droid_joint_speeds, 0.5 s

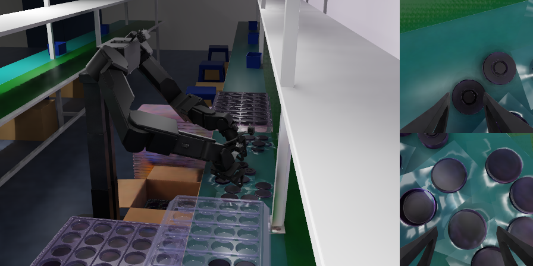R joints -49 52 71 -75 -60 26 37, 482 -287 44, 32 40 -86, 77 -64 -1, 78. L joints 41 -1 -62 72 32 42 -64, 517 -49 47, 49 -13 -86, -27 -96 -1, 43. Camera 518 -1829 799, -10 93 -34, 99 10 0

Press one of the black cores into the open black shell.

[0.04, -0.08, 0.05, 0.15, 0.09, 0.02, -0.13, 0.21, -0.08, 0.02, 0.01, -0.09, 0.01, -0.04, 0.13, 0.56]
